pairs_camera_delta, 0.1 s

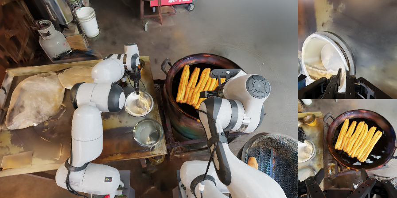R 305 -17 835, 0 5 100, 100 -1 0, 90. L -81 -49 1257, 8 80 60, -10 -59 80, 15. Camera 1162, -2 -52 -86

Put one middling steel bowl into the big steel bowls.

L: position x=+0 y=+1 z=+1 rotation rx=-0.6 ry=+0.2 rz=-0.1 grip=+5
